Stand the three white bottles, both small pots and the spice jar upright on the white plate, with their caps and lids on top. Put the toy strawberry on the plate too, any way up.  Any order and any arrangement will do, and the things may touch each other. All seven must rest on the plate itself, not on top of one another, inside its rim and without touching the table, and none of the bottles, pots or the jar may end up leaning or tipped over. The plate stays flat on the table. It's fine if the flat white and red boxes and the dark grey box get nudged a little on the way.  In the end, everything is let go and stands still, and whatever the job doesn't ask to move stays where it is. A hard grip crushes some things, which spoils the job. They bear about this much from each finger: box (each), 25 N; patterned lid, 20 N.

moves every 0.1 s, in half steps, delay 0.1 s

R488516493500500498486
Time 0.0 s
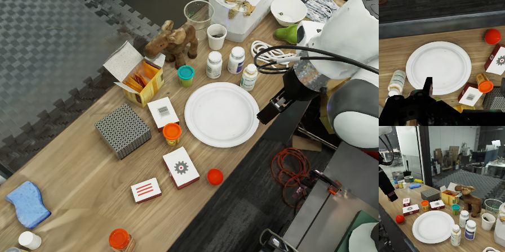C561 R549665353479597512429494430083e647568268

R477532484500498496486
R452562471499496490488
R431588457497494488500
R411610448493494483500
R402624443489492479500
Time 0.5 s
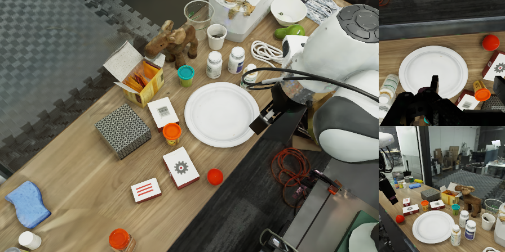C561 R544673348483598512431497427069e641566272

R398630443486492477500
R392628445486492477500
R393626451485494479500
R397626455487494483500
R420610471491496487500
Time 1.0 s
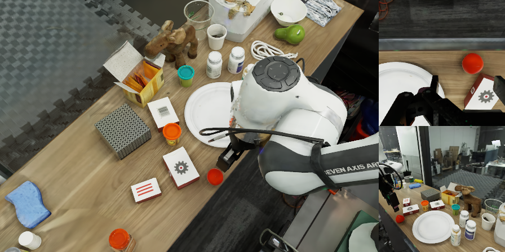C561 R529695336495600503436500423069e618562288

R441596484495498492500
R462560497
R474530502
R482506503
R486494505
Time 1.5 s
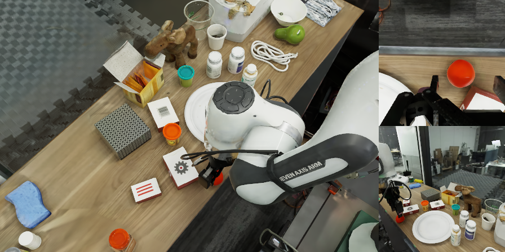C561 R522710333501600499438499422069e601565300

R488492503
R490492503
R494494502
R496496500
hold
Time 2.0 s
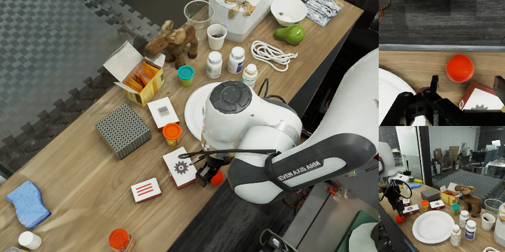C561 R520709333500600500437500422069e600565300

hold
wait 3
R502512500
R500524502
R500542502
R500558502
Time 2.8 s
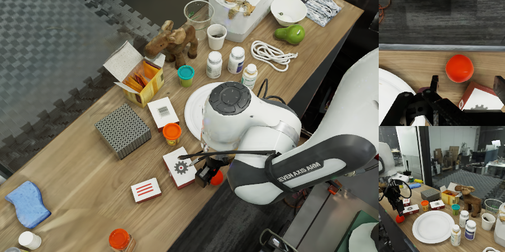C561 R520710333500600500437501422069e599566300

R500566502
R500568504
R504556506
R506544506
R504528506
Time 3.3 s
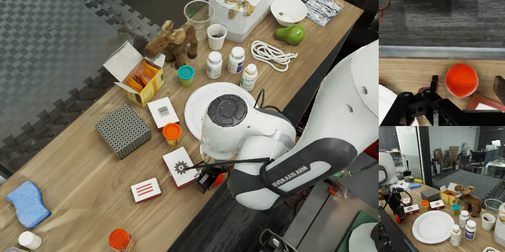C561 R521719332501600500437500422069e594568305

R502516506
R500508506
R499506508
R499506508
R502506506
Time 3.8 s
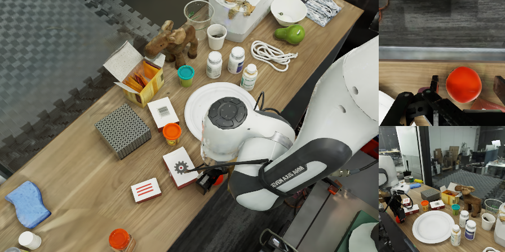C561 R521721333501600500437500422069e592569306

R502506502
R502504500
hold
hold
hold
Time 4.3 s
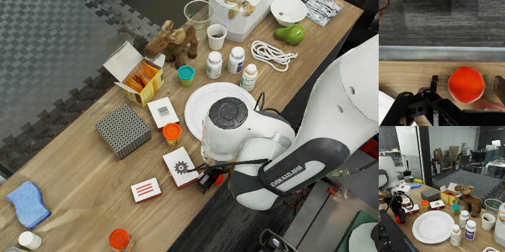C561 R521722333500600500437500422069e591570306

hold
R502498500500500500460
R502498500500500500460
R502498500500500500460
R502498500500500500460
R502498500500500500460
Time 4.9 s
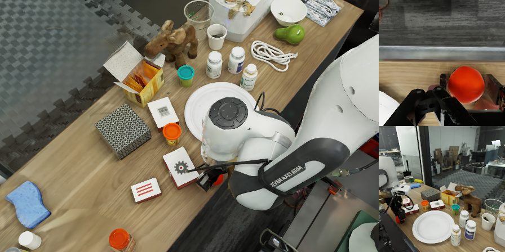C561 R521722333500600500437500422046e591570306

R502498500500500500460
R502498500500500500463
R502498500500500500463
R502498500500500500463
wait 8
R500476500
R500454500
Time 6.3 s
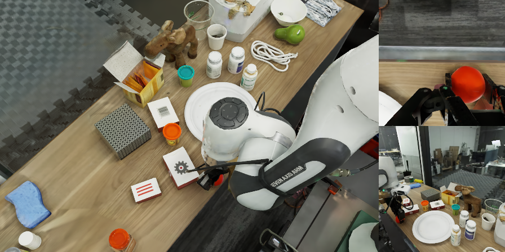C561 R521722333500600500437500422038e592569306

R505426516500516500490
R512404531498530500490
R526404566498558500490
R536414595498580498490
R532432614496596498490
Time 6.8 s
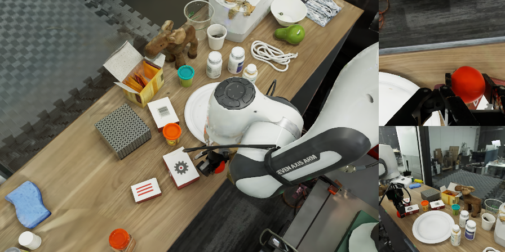C561 R522710340499600501425500434038e600566302

R520446622496602498490
R502472614494598498490
R487494607494592498490
R483542579492580497490
R480584557492572497490
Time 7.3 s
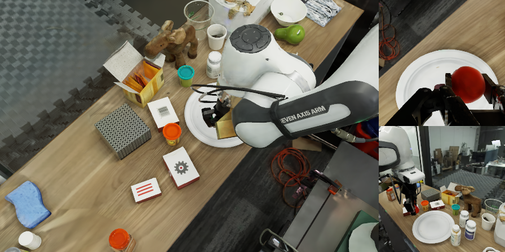C561 R527700361498600503401498488038e604565303

R480606533492552495490
R477612518494534498490
R477596512496518498490
R477578510498510500490
R479558511498506500490
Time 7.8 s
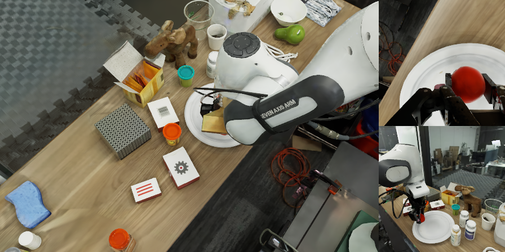C561 R527714366500600501401500514038e595570312

R479546511
R481532509
R481524509
R483518507
R483516507
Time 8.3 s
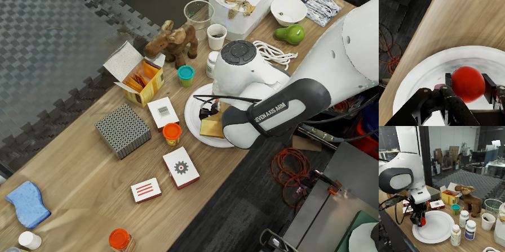C561 R527719366500600500401500515038e592572315

R483514507
R486514505
R486514505
R490512501
R492508499
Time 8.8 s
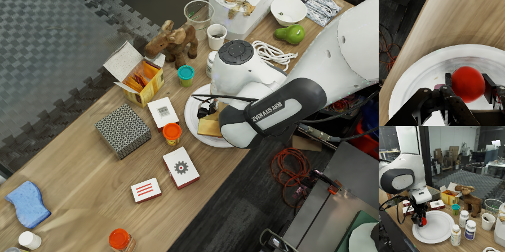C561 R526720367500600500401500516038e591573316

R496504500
hold
R502496500
R502496498
R502496498
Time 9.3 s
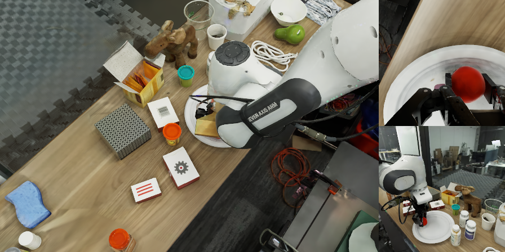C561 R524721367500600500401500516038e589574317

R502496498
R502496498
R502496498
R502496498
R502496498
R502496498
R502496498
R504496498
R504498498
R504498498
R504500498
R504500498
R504500498
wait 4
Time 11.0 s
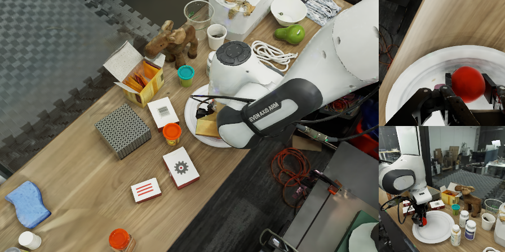C561 R525721367500600500401500516038e590574316

hold
R500500500500500500517
R500500500500500500517
R500500500500500500517
R500500500500500500511
hold
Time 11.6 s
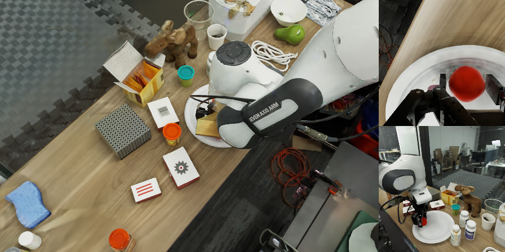C561 R525721367500600500401500516053e590574316

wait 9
R500478500
R500458500
R492422497500486500500
R488394495498472498500
R459398489498448498500
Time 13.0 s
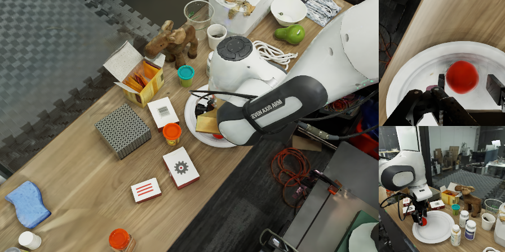C561 R524716368499600501401499513054e592572314

R429412483498432498500
R401452479498416498500
R383490480498408496500
R373518485498406494500
R366536491498408494500
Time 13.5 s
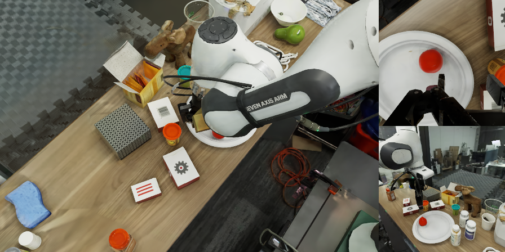C561 R511701364497600501406498467054e594570310

R380542500498426494500
R395544507498446494500
R431536513498468494500
R457526515500482494500
R477516516500492494500
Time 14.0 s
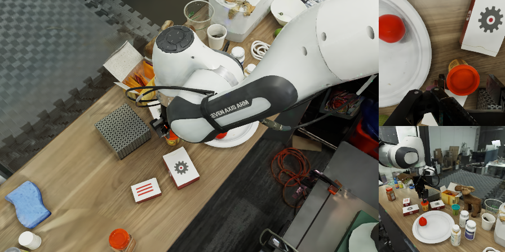C561 R494705361497600500425498434054e585576315

R487510513500496494500
R491508511500498494500
R491508509
R491510507
R492510505
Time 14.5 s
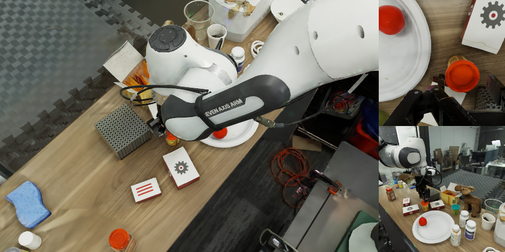C561 R492706362499600500427499431054e583578316

R496508504
R500504504
hold
R502496500
R502494496
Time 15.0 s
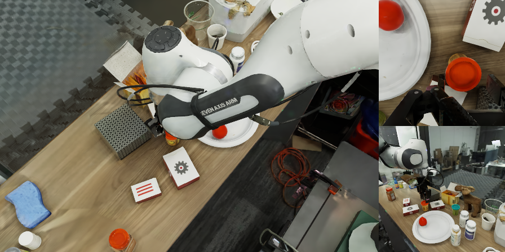C561 R491708363500600500427500431054e581579318

R502496496
R502496496
R504496498
R504496498
R504496498
R504496498
R504496498
R504496498
R504498498
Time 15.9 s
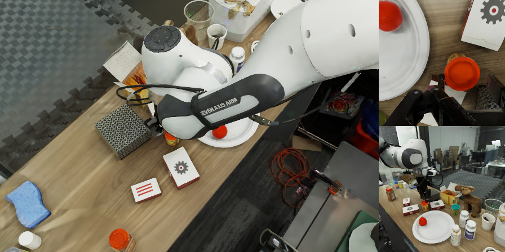C561 R491707363500600500427500432054e581579318

R504500498
R504502498
R504502498
hold
hold
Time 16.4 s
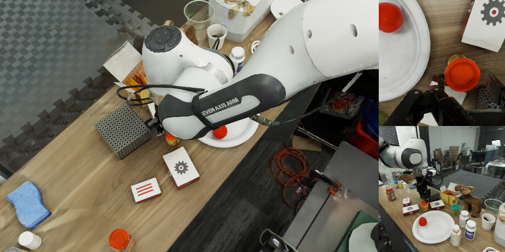C561 R492707363500600500427500432054e582579318

hold
hold
hold
R496504504502500502518
R496508504502498502518
R496518504502498502516
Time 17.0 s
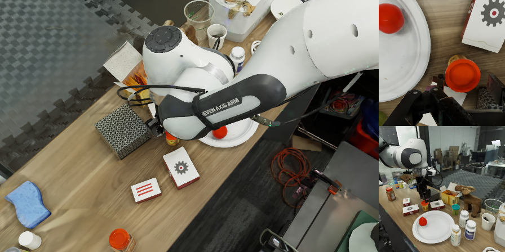C561 R492707363501600500427500432060e582579318

R496526504502500502508
R494536506
R492544505
R492544505
R494542504
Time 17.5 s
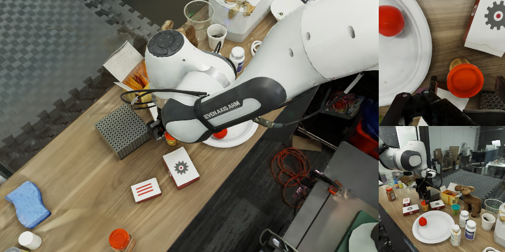C561 R493710362501600500427500431072e581579318

R492532503
R490524505
R488516505
R487514507
R487514507
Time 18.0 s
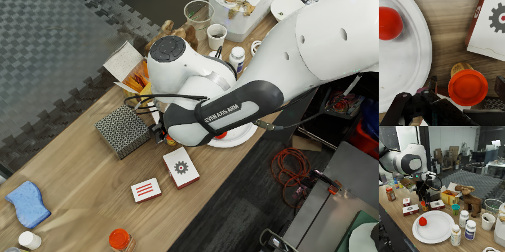C561 R494713362501600500427500431072e580580319

R487514507
R488512505
R490510503
R492506503
R494502504
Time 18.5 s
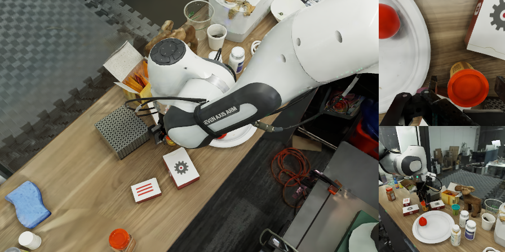C561 R493715362500600500427500432072e580581319

R496498504
R496496504
R498498502
hold
hold
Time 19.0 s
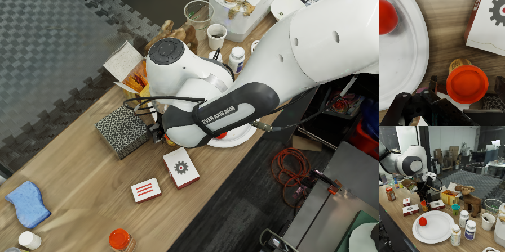C561 R492715363499600501427500432072e579581319

R504500498
R504500498
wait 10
R500498500500498500460
R500498500500498500460
R500498500498500500460
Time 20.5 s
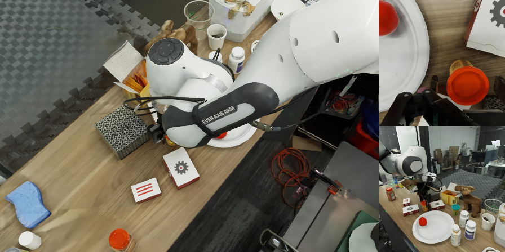C561 R492715363500600500427500432066e579582320

R500498500498500500460
R500498500498500500460
R500498500500500500460
R498498500500500500460
R498498500500500500460
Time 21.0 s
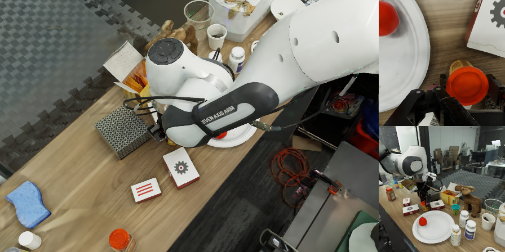C561 R492715363500600500427500432051e579581319

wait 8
R500476498
R500454498
R512424503
R524402506
R565418518
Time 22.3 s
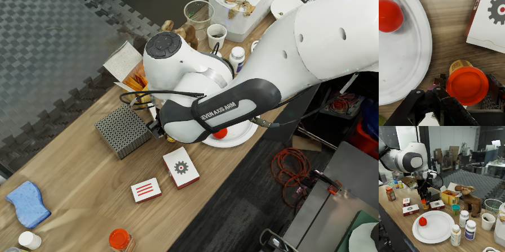C561 R492710364501600501427501432051e581580318

R602442533
R625488551
R630522559
R603546549
R570558535498498506490
